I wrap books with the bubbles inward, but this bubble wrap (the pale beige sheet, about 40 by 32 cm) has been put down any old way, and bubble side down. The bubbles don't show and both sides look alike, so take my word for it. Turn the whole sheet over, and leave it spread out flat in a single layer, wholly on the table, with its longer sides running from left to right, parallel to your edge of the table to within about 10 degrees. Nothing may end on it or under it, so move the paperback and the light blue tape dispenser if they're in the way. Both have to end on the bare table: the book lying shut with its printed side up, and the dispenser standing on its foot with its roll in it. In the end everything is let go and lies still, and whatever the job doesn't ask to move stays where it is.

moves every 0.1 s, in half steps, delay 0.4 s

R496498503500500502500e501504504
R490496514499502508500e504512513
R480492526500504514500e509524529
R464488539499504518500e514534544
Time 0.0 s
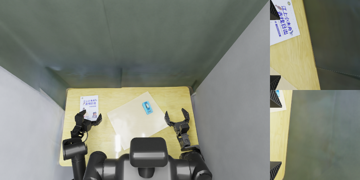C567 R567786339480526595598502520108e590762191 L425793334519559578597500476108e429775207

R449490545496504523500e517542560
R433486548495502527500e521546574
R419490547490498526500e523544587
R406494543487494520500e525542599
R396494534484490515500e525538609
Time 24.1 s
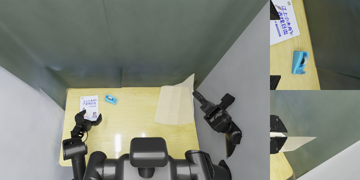C567 R591735348475551582578561486009e632755241 L425793334519559578597500476108e429775207

R437478499e525458506
R432508496500494500493e517468495
R436528495500492500493
R438542496500494502493
R434552495498492502493
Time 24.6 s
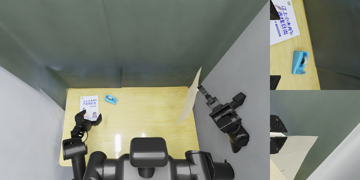C567 R588714347475544586566573482009e637747245 L425793334519559578597500476108e429775207

R454538494496494503493
R456538493496494503493
R447540497500492502493
R434550493498490502493
R454536494498492502493
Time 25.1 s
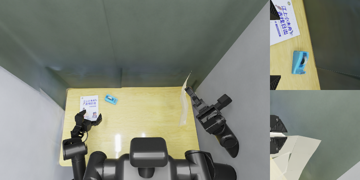C567 R573721347470543585566573486009e639745244 L425793334519559578597500476108e429775207

R454538494498492500493
R449544497498494498493
R436554493496490499493
R452536494498492498493e491514518
R456538493497494496493e488522522
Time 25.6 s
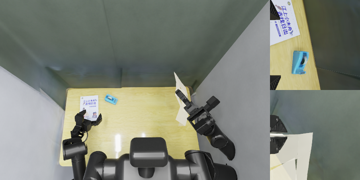C567 R562729347465542584566575490009e638745244 L425793334519559578597500476108e429775207

R451542496500494498493
R442554494497494496493
R459540495497494496493
R457538495497494496493
R453544500499496494493e457556520
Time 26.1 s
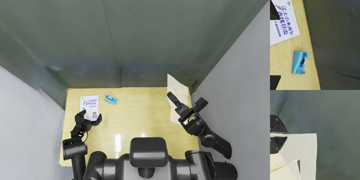C567 R549740346461543581568573494009e637747249 L425793334519559578597500476108e429775207

R440556494497494494493e446566517
R457536495
R459536495498494498493
R453544498499496496493
R442554496499494494493
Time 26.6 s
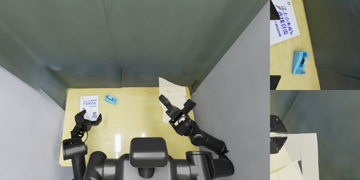C567 R538752346461546580572569496009e630755255 L425793334519559578597500476108e429775207

R457538495497494496493
R459536497497496496493
R451540498501498492493
R438552493498494490493
R454534494499496494493
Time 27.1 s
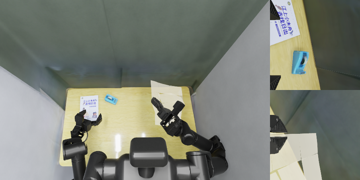C567 R527762345459548577575566498009e620765257 L425793334519559578597500476108e429775207

R457532497499498494493e456526504
R449540497498496490493
R438548494498496488493
R457530497499498492493
R452532494499496492493
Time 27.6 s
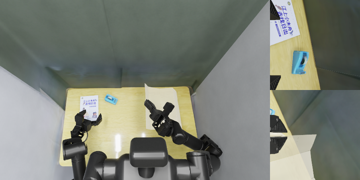C567 R518771345461550577579561500009e611771259 L425793334519559578597500476108e429775207

R447538499500498488493
R436546493500496486493
R454528494501496492493e451516498
R457530495501498492493e453516496
R449540497500500490493
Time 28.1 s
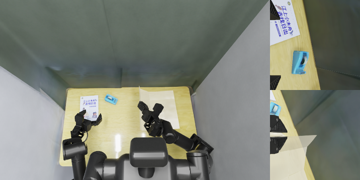C567 R507780345465554576585553501009e600776262 L425793334519559578597500476108e429775207

R436548493498496486493
R459528495498496490493
R463530498501498492493
R457544499500500490493
R450548492500498490493
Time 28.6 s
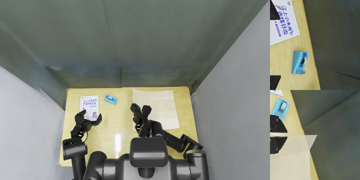C567 R494790344469557576590544503009e587780262 L425793334519559578597500476108e429775207

R454548494500498490493
R461548495501498492493
R465542496499500492493
R479524498e485496517
R481518497502500498493e491494520
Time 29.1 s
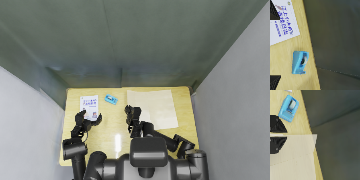C567 R484802344475560576594534504009e577781264 L425793334519559578597500476108e429775207

R484520501503498495493
R483524497
R484514499
R486512498500500498493
R487512498
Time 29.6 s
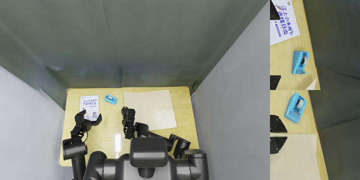C567 R479809343477561576595530504009e572780266 L425793334519559578597500476108e429775207

R487510498e493494517
R489510498502500498493e495494519
R492508499
R496506499
R496500499
